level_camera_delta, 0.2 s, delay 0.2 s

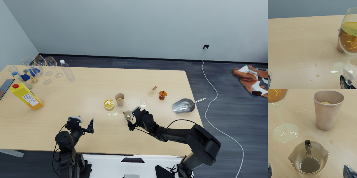R -1 779 384, -63 42 65, 71 -1 70, 86. L -287 714 332, 19 22 96, 98 -1 -19, 86. Camera 872, 1 78 62, 100 -1 0

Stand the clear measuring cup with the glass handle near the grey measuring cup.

R537499523500493499501 L500500500500500500501
